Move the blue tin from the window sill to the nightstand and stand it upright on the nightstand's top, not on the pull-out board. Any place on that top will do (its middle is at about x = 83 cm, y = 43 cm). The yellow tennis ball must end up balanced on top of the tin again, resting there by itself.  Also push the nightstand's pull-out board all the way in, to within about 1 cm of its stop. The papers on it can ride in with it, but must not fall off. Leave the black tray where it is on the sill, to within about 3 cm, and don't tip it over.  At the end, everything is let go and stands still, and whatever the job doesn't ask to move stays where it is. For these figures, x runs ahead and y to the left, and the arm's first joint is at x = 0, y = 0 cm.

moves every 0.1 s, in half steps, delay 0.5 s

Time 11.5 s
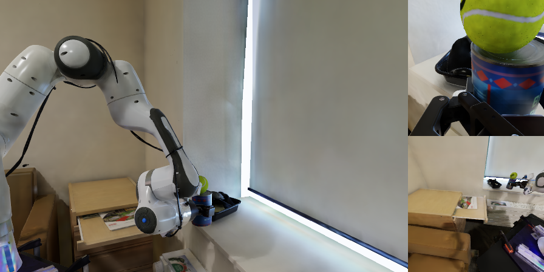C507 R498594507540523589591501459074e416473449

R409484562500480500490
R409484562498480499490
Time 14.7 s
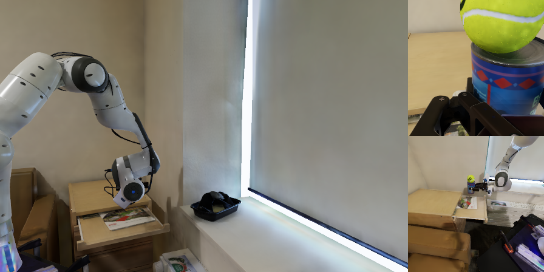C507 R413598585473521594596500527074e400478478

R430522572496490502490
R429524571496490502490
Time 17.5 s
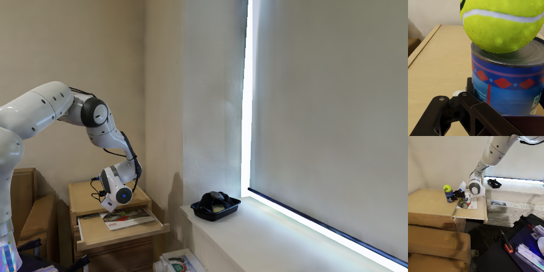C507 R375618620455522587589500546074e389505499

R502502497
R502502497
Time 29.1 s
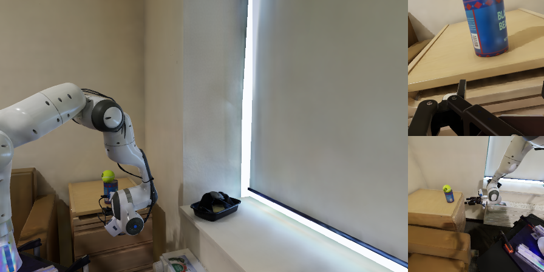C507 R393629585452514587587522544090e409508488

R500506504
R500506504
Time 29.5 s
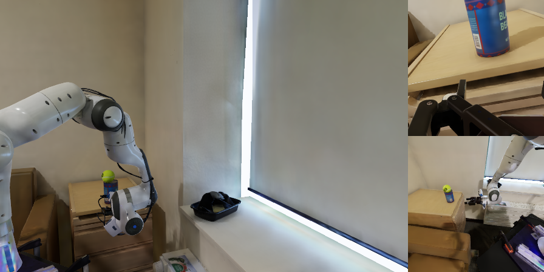C507 R392629585452514587587522544090e409507488

R502506504
R502506504
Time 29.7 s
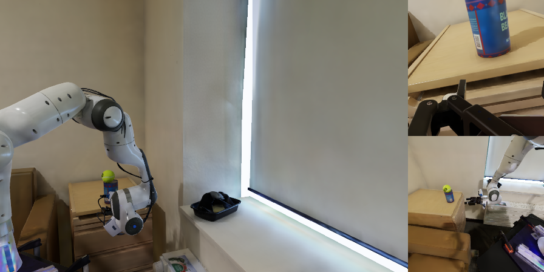C507 R392629585452514587587522544090e409507488

R503506502
R502508501
R502508501
R502506501
R502504501
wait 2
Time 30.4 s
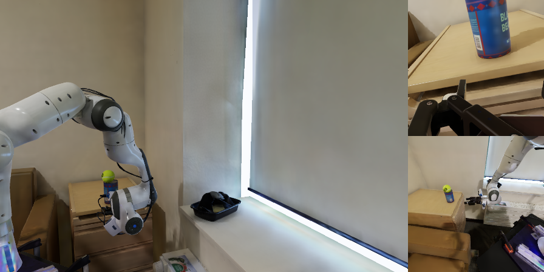C507 R392628586452514587587522545090e409507489

hold
hold
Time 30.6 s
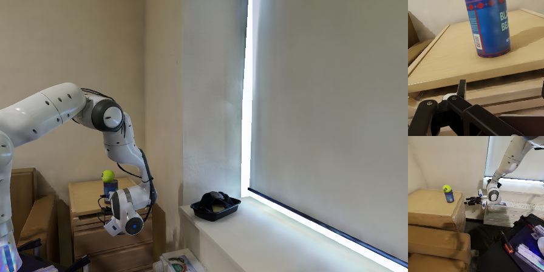C507 R392629586452514587587522545090e409508489

hold
hold
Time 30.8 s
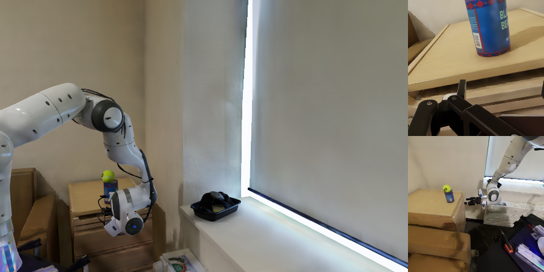C507 R392629586452514587587522545090e409508489

hold
hold
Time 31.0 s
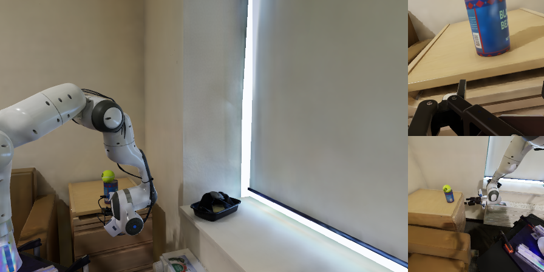C507 R392629586452514587587522545090e409508489

hold
hold
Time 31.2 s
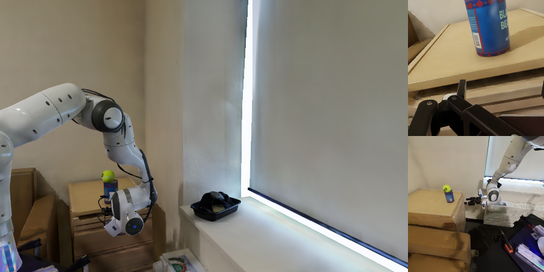C507 R392629586452514587587522545090e409508489

hold
hold
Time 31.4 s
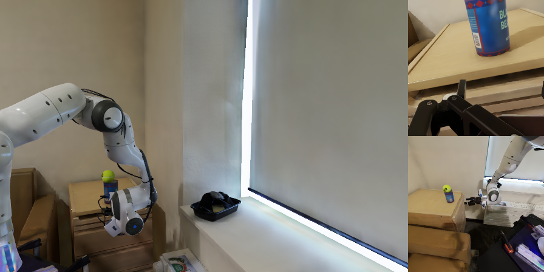C507 R392629586452514587587522545090e409508489

hold
hold
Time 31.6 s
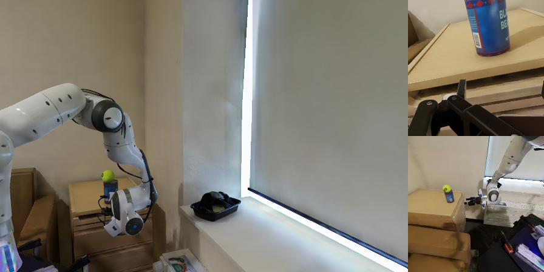C507 R392629586452514587587522545090e409508489

done
